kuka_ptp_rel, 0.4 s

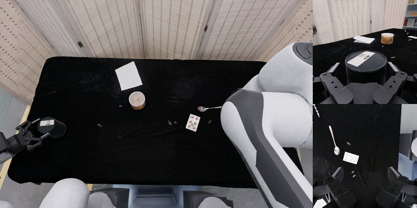R joints 0 -41 -1 -154 0 112 46, 327 -250 320, 0 1 -100, -100 3 0, 85. L joints 74 40 -4 -120 -60 91 117, 341 545 86, 68 -72 -15, -72 -69 0, 85. Camera 133 -9 861, 41 2 -91, 4 -100 -1

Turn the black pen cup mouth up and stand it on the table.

L: PTP_REL {A1 -0.81, A2 -0.04, A3 -0.64, A4 -0.91, A5 -1.14, A6 1.13, A7 0.42}
